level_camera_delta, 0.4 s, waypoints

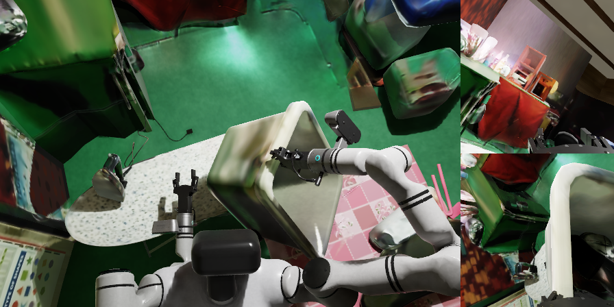R 105 905 322, -61 74 28, 67 67 -32, 8. L -172 1224 379, -2 -7 100, 86 -51 -2, 64. Camera 1397, -1 94 35, 100 1 0

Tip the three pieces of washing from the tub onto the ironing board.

R496495501501500501492 L500500500500500500500
